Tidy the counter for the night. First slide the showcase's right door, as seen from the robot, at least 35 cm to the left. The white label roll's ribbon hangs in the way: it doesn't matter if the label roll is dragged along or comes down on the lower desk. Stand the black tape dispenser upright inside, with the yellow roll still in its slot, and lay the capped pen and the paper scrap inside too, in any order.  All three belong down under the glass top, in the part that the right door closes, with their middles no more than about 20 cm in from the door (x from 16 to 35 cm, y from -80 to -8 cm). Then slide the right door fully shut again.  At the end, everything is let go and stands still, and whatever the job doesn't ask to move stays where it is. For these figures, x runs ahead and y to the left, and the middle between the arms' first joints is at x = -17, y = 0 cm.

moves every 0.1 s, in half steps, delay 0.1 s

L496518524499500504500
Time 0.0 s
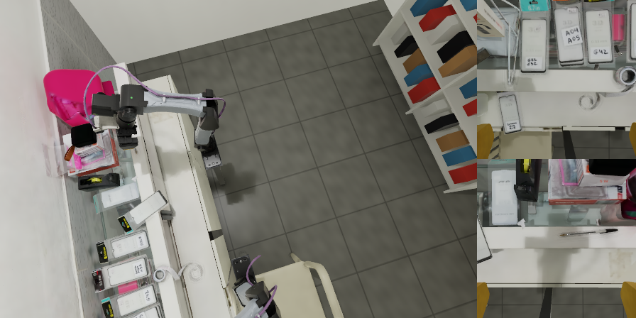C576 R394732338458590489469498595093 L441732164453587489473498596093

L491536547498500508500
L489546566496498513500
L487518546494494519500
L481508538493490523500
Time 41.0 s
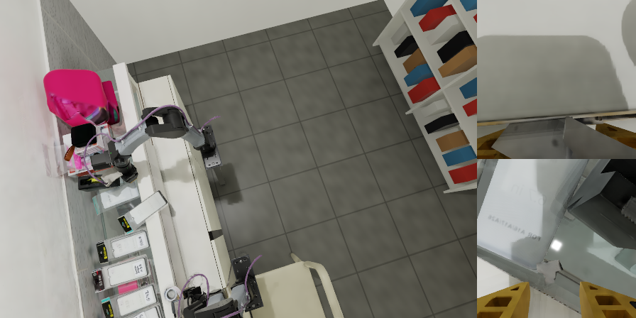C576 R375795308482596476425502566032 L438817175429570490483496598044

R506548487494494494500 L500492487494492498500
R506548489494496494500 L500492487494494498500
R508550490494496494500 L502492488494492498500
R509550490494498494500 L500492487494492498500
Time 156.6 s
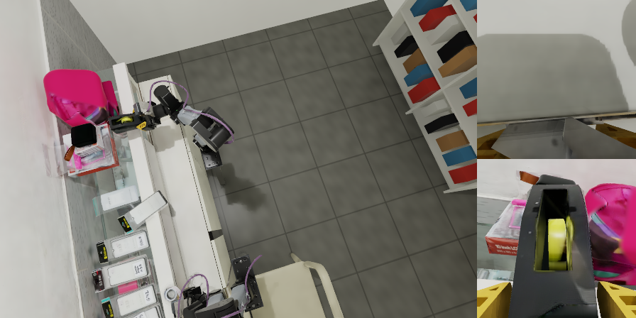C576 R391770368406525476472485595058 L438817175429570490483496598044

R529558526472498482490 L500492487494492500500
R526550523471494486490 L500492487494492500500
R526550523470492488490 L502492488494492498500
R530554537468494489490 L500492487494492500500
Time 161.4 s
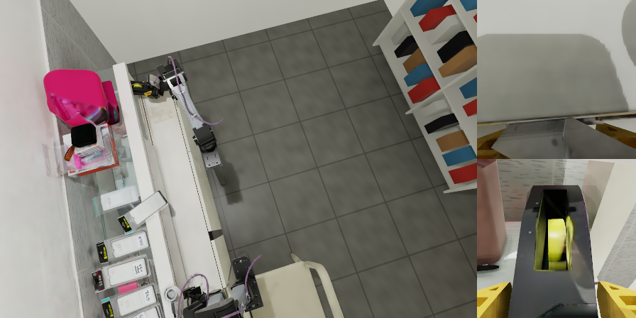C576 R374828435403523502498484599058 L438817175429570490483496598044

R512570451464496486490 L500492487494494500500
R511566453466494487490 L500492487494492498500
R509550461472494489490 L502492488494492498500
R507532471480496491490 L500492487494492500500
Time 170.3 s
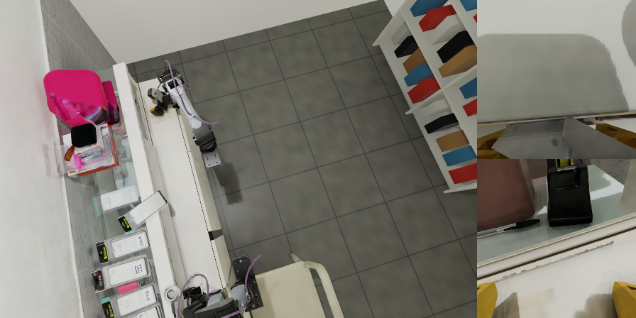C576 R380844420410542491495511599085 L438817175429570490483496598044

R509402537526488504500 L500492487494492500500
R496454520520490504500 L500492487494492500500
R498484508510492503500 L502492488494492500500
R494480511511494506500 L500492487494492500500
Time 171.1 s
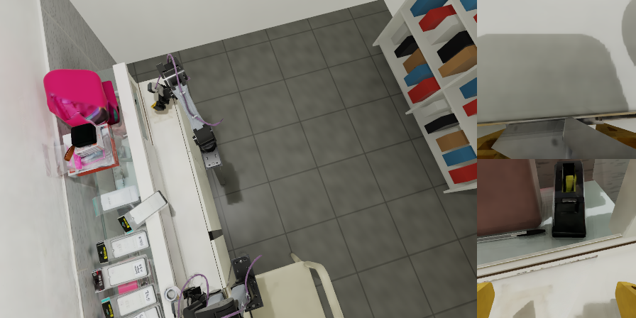C576 R382835422410543490490502599085 L438817175429570490483496598044

R490478518507500504500 L502492488494492498500
R493480515505500504500 L502492488494492500500
R495484509 L500492487494492500500
R498492506 L500492487494492500500
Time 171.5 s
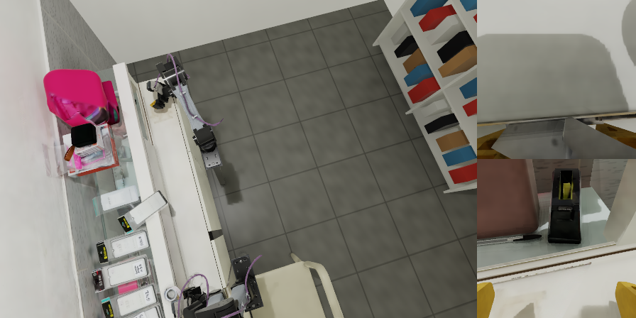C576 R381832424409541490489499599085 L438817175429570490483496598044

L500492487494492500500
L500492487494492500500
L500492487494492500500
L500492487494492500500
L500492487494494500500
L500492487494492500500
L500492487494492500500
L500492487494494500500
L500492487494492500500
L500492487494492500500
L500492487494492500500
L500492487494492500500
L494492511493492502500
L487492534492492504500
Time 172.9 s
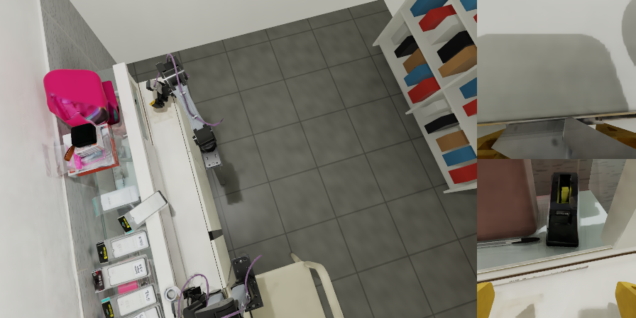C576 R381832425409541490489499599085 L438817175430570490482496598044

L480490556491492508500
L474490580496494511500
L470490585495494515500
L476488566498494514500
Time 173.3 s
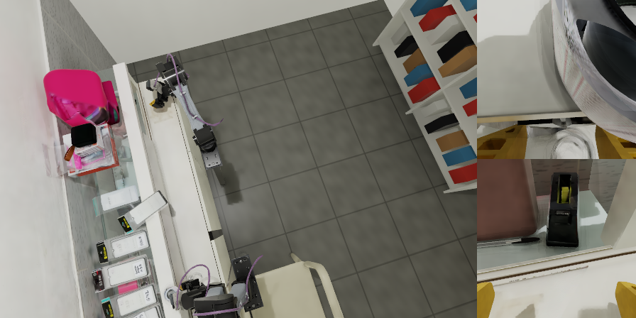C576 R381832425409541490489499599085 L435818185429569486481500598044

L476488566498494514500
L474488574498494514500
L470488587498496518500
L472488573499496516500
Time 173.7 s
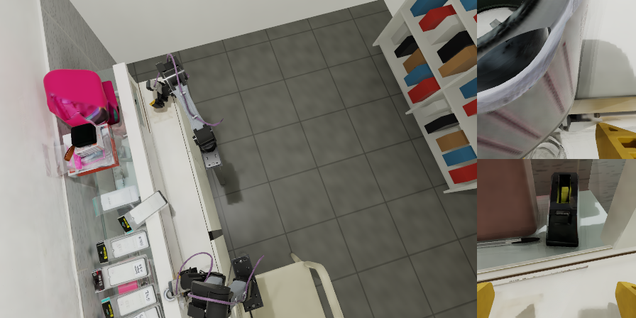C576 R381832425409541490489499599085 L432818196426565483480503598045

L472488573501496517500
L470488579501496517500
L466488592501496517500
L471488577501496515500
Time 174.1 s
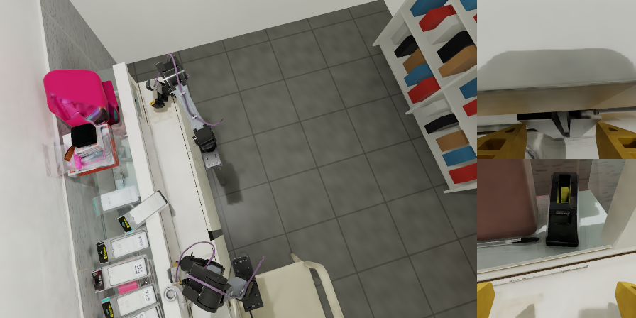C576 R381832425409541490489499599085 L429817207422559482480504598045

L471488577501496515500
L469486582501498515500
L465486594501496517500
L468486578501496515500
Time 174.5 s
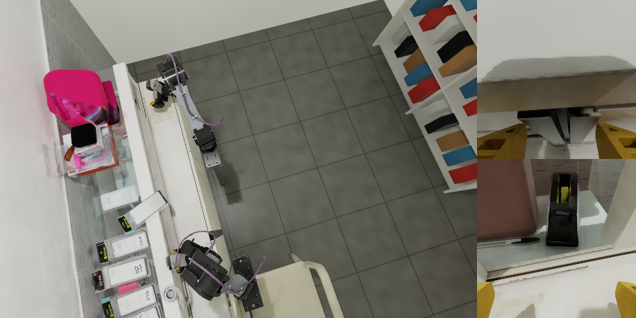C576 R381832425409541490489499599085 L425817219418555481481505598045

L470486579502496513500
L470486581503496511500
L466486592502496513500
L471486577503496511500
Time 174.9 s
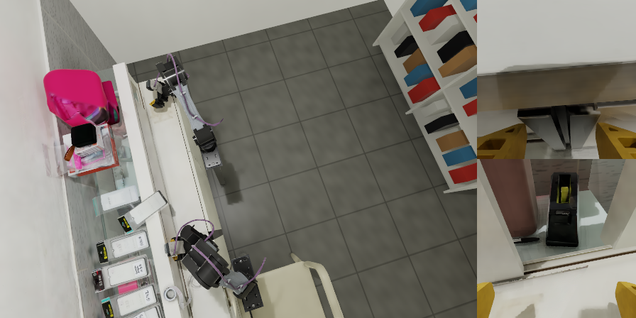C576 R381832425409541490489499599085 L422817231416551482482505598045

L472486573503496511500
L471488575503496511500
L467488588503494511500
L472488573503494511500
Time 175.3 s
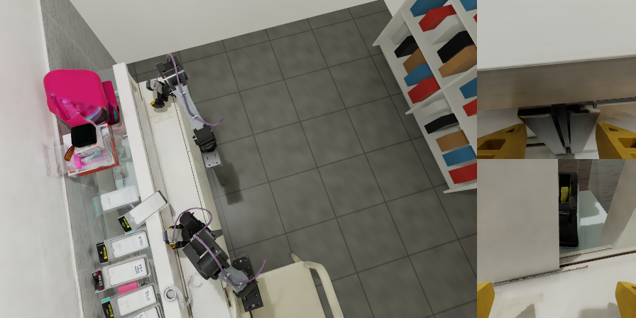C576 R381832425409541490489499599085 L418817244414548482482505598045

L473488569503496509500
L473488569503496509500
L469488582503498511500
L472488567503498509500
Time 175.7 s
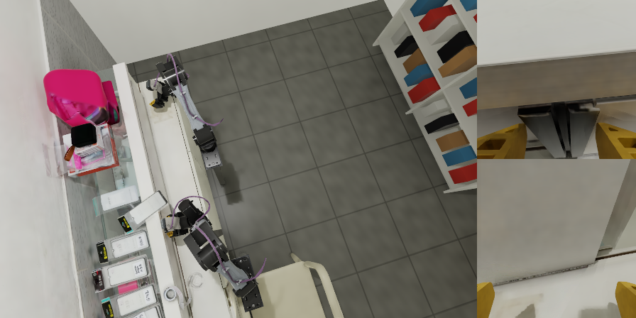C576 R381832425409541490489499599085 L415817256412545482483505598045

L478488548502498507500
L483490532503498505500
L483490532503498505500
L484490530503500505500
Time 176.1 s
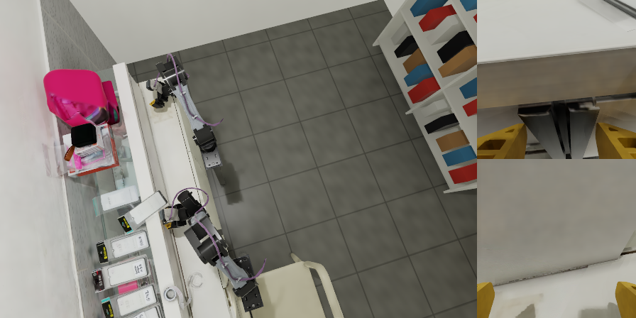C576 R381832425409541490489499599085 L413817262411543483484505599045

L484490529503504505500
L485490527503508505500
L484490530503512505500
L482490536503516503500
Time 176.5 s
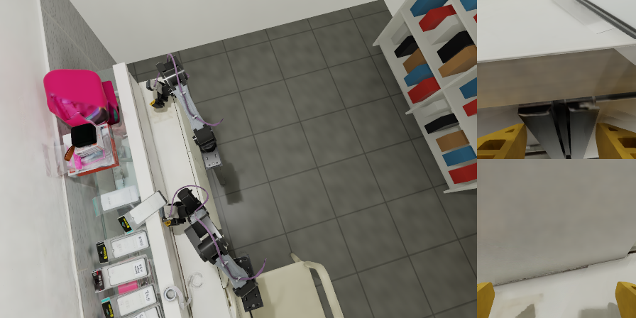C576 R381832425409541490489499599085 L412817264411542483484505599045

L481490540503520503500
L479490544504522501500
L479488544504524501500
L479488544504524499500
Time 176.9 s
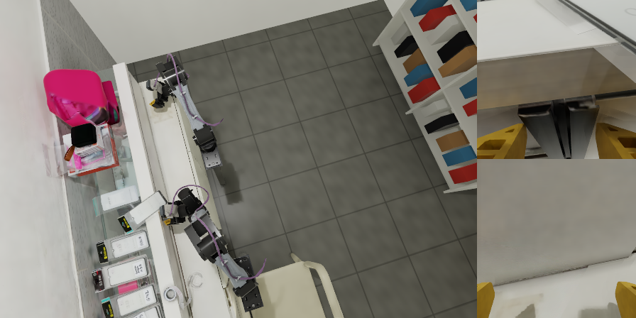C576 R381832425409541490489499599085 L412817266409540486487505599045

L483488539504522499500
L484488537506518500500
L488488523506510500524
L494488513504504499524
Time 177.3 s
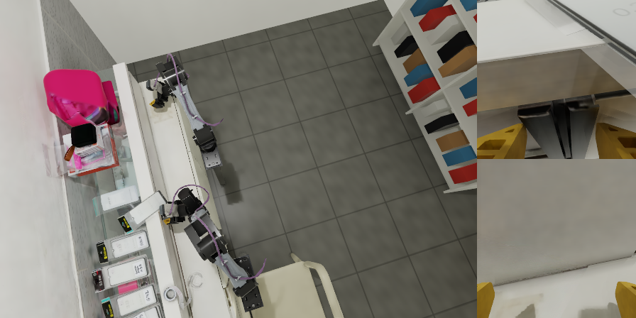C576 R381832425409541490489499599085 L411818267409541488490506599054

L500500500500500500514
L500500500
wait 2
L528490505500498500506
L552480509502498501506
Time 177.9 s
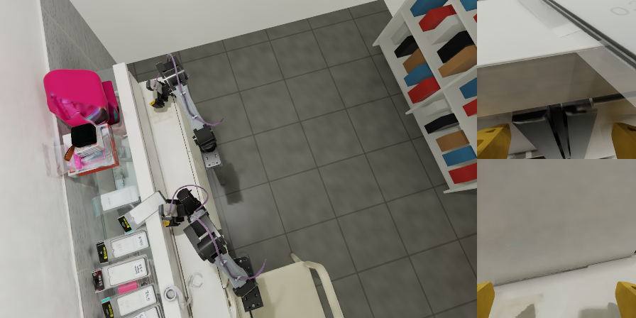C576 R381832425409541490489499599085 L410818267410541488490506599071

L570474510
L566474509498498499500
L585450496502490501506
L597426479506482502506
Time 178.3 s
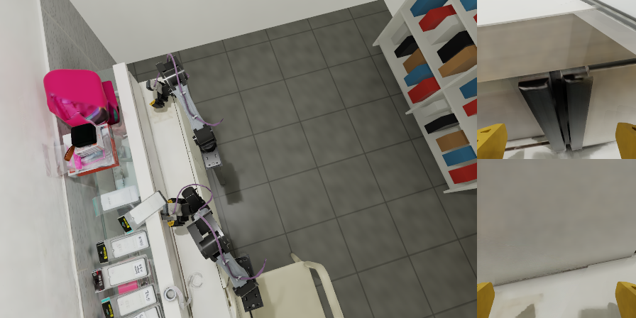C576 R381832425409541490489499599085 L417818267410542487488506599076

L581432476505484504500
L559450479501488503500
L537478476496492501500
L529488476492496499500
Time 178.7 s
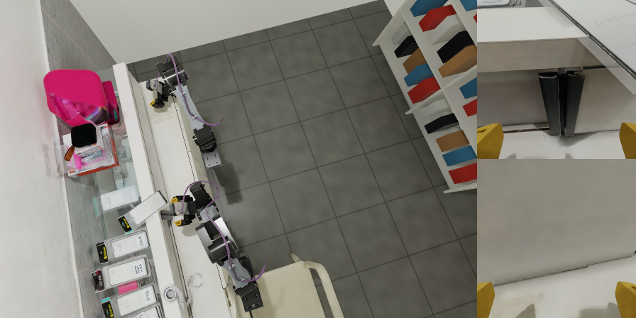C576 R381832425409541490489499599085 L424811267410541483482500598079

L525486483494498500500
L523484487494500500500
L518482491
L515482499
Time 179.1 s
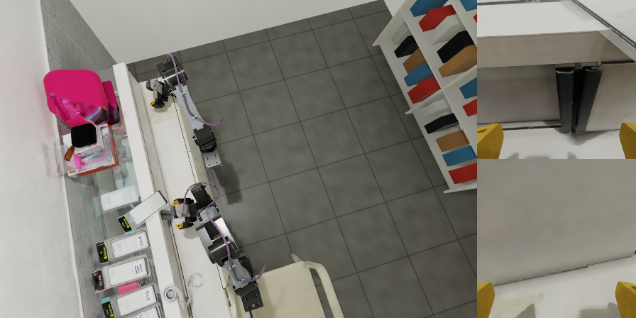C576 R381832425409541490489499599085 L426810264411540481480502598079

L510488503
L506498500
L501504496
L501504498
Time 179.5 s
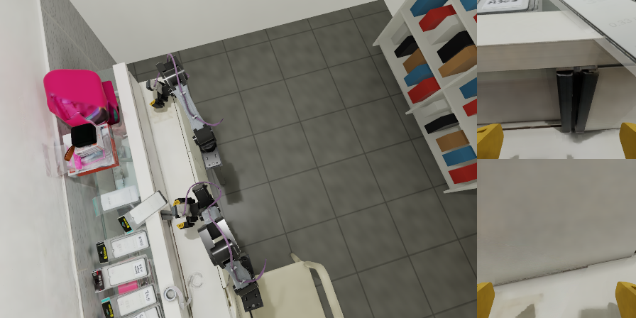C576 R381832425409541490489499599085 L427809265410540481481502598079

hold
hold
hold
hold
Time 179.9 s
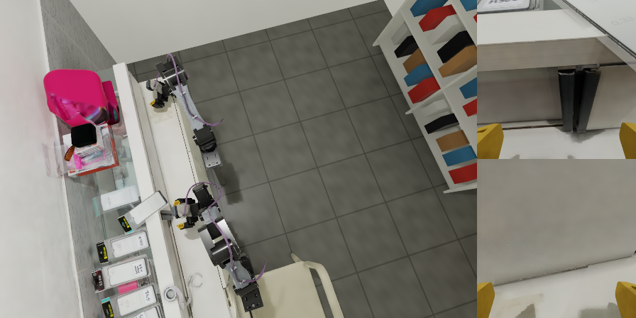C576 R381832425409541490489499599085 L427809265410540481481503598079

hold
hold
hold
hold
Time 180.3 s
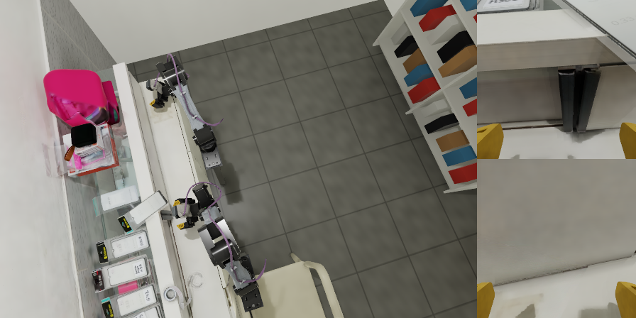C576 R381832425409541490489499599085 L427809265410540481481503598079

hold
hold
hold
hold
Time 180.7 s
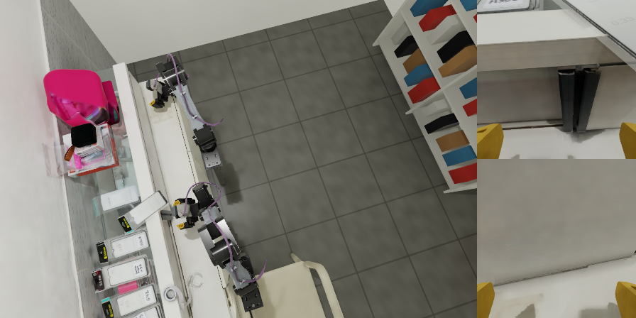C576 R381832425409541490489499599085 L427809265410540481481503598079

done
